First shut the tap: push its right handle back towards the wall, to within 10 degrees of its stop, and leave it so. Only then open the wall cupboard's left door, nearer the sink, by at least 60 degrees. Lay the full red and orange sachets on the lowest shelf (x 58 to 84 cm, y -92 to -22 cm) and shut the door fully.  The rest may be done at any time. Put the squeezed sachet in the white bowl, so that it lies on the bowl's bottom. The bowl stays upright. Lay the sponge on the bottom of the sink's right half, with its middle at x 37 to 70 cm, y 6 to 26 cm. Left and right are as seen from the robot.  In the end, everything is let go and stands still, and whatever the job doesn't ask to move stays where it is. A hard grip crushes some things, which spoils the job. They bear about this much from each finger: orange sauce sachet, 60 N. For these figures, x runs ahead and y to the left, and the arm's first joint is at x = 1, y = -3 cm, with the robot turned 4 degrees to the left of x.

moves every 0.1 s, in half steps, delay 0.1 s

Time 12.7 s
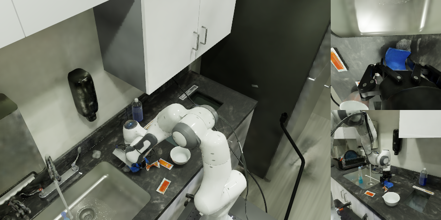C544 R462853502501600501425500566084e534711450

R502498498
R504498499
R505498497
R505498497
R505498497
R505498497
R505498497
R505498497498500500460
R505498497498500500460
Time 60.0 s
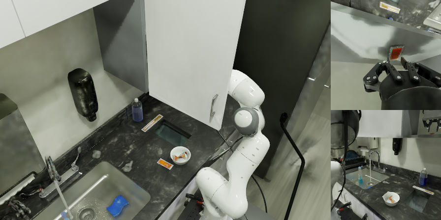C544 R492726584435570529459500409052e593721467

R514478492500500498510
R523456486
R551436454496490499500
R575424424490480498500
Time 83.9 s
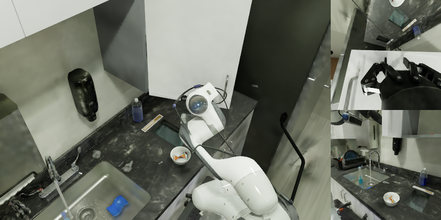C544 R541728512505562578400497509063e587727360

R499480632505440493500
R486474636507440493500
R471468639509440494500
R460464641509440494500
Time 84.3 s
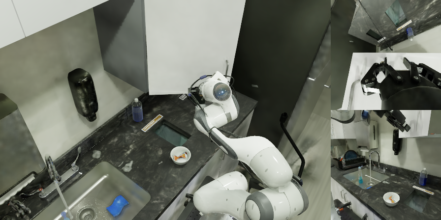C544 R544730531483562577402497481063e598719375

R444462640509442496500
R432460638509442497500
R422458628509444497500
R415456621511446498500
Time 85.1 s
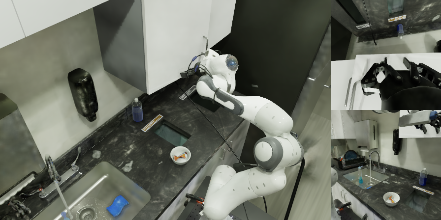C544 R528731567448560561423498436063e608711420

R454456528506476501500
R467458516504480501500
R477460506504484501500
R482464499504488503500
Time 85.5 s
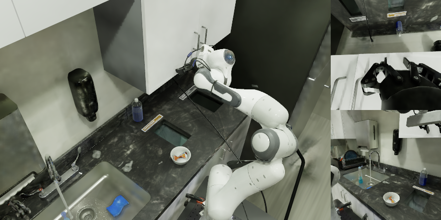C544 R523730572443560557429500430063e607711429

R485466495502490502500
R485466495502492502500
R485466493502492502500
R485468493502492502500
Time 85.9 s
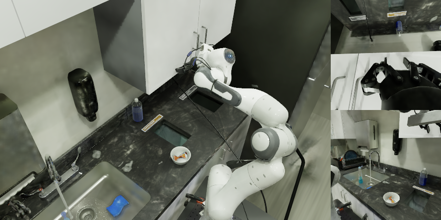C544 R523730573443560556430500429063e607711430

R485470493502492502500
R487476494502494502500
R487482494502494502500
R487486494
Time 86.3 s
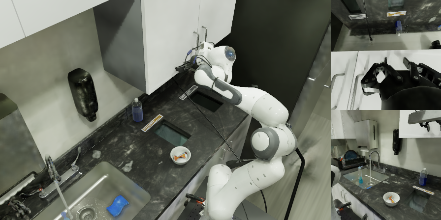C544 R522727573442560555431501427063e607711430

R489488496
R489492496
R489494496
R491496496
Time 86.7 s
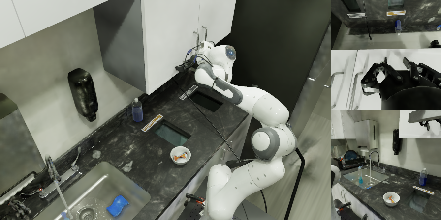C544 R522726572441559555432501426063e608711431

R491496496
R492498499
R492498499
R492498499
R492498499
R492498499
R492498499
R492498499
R492498499
R492498499
R507500485502500502526
R523504474502500502526
R551510452502500502524
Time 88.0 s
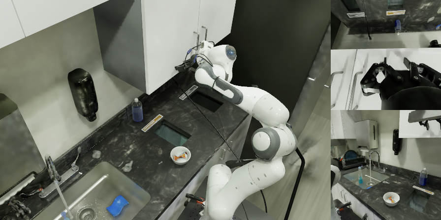C544 R521725572440559555433501426071e608712430

R583524434500502500514
R604534419
R611538412
R593536421
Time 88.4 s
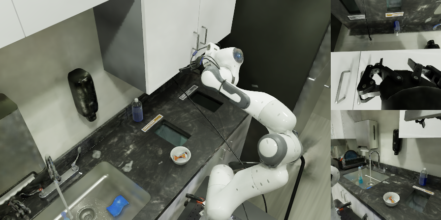C544 R529725566439558555432499426089e613715424

R571534434
R545532453
R528530468501500494500
R520528479501502492500
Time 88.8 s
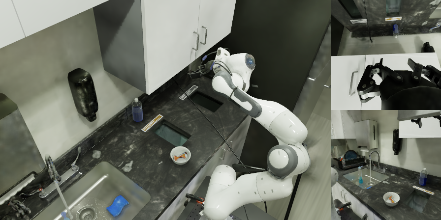C544 R538726559438556554433497426089e620720416

R519528485502502490500
R519526487502502490500
R521524487502504490500
R520520489499504492500
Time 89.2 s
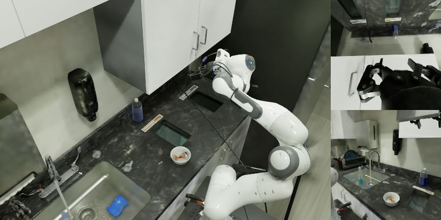C544 R538727558438557554434499425089e621721415

R516514491
R509506494
R502502498
R498500500
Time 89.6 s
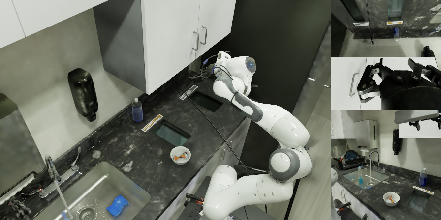C544 R540729556440559555433501426089e621721413

hold
hold
hold
hold
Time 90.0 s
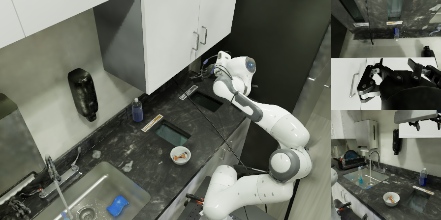C544 R540730556441559555432500426089e621721413

hold
hold
hold
hold
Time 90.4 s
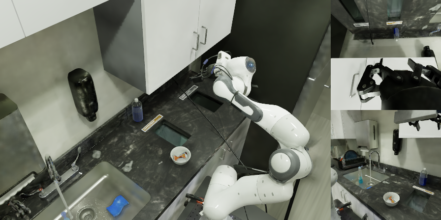C544 R540730556441559555432500427089e621721413

hold
hold
hold
hold
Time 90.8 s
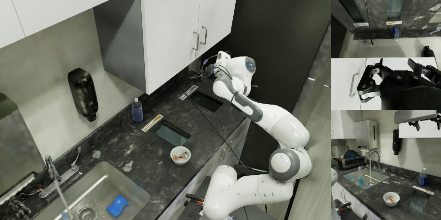C544 R540730556440559555432500426089e621721413

hold
hold
hold
hold
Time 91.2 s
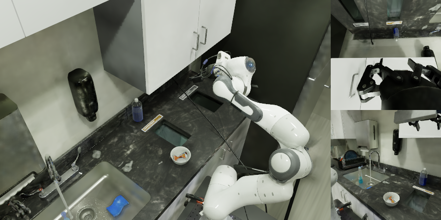C544 R540730556440559555432500426089e621721413

done
